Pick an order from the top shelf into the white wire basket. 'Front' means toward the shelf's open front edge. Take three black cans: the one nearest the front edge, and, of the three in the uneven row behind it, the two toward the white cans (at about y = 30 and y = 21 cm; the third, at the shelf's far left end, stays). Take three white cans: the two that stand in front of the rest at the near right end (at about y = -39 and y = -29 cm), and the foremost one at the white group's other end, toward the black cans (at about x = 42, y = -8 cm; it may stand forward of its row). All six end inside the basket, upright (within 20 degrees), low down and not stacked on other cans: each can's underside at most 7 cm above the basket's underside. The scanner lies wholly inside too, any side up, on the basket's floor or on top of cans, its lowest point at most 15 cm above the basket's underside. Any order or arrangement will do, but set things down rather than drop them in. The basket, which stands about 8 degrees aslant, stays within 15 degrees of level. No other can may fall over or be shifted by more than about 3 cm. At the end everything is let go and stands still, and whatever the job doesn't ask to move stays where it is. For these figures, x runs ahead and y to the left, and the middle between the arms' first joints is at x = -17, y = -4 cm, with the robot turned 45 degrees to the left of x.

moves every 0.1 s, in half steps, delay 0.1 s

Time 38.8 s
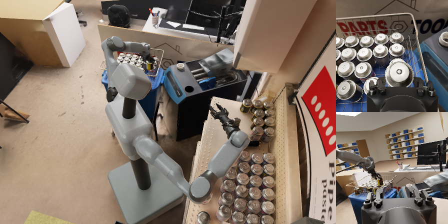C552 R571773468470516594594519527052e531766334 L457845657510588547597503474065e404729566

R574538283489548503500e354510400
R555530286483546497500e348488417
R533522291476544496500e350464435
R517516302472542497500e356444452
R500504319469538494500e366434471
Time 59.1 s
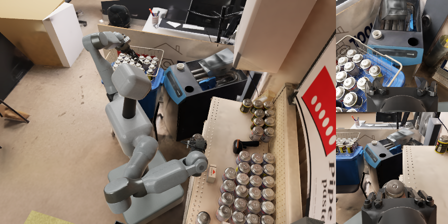C552 R540776418512561579599501485044e450730320 L448801612552583518536498407078e394691523

R448494606500480500490e551460511 L604458415501548499500e494496486
R446498602499482501490 L602454409503550497500
R445498601499482501490 L593456401503552500500
R442496601500482500490 L586458397503554503500
R441498602500482500490e557448531 L578462388503556503500
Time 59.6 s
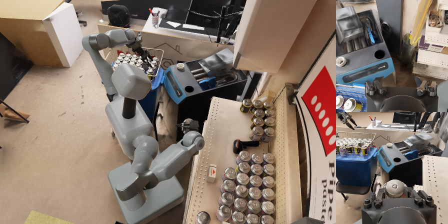C552 R529775444500561579600501499044e464723322 L474790588555583494491500400078e395689518

R439498601500482500490e557434545 L570462384504556501500e499496490
R444502596497484500490 L559466378504556504500e494498492
R444500596499484501490 L553464373503556503500
R444500599500484500490 L544466368504556504500
R445500598500484500490 L536468367504556504500
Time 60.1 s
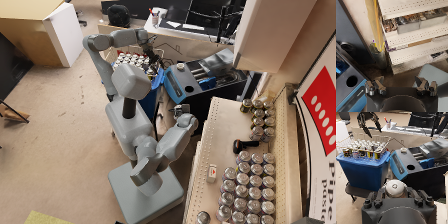C552 R515773469489560579599501513044e480709333 L490781556543585471443501418078e397688516

R451500589497484500490 L532470366504556504500e503500500
R458500582497486500490 L531472367506556506500e506502511
R469500562500490500490 L532472366504556504500
R477500545500494500490 L532474368504554504500
R489498525 L532490380504542504500
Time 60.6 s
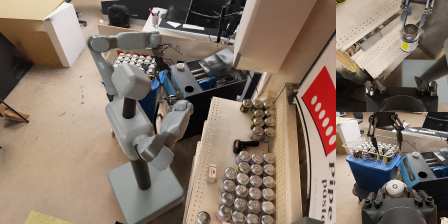C552 R505774488481561577597501523044e489697350 L498773520521588458411500455078e401686515

R496494513 L531506390503532503500e534500520
R500494506 L524528405501518501500e524506532
R500492506 L522540415499508501500
R500492506 L514542432
R500492506 L510538448e521502516
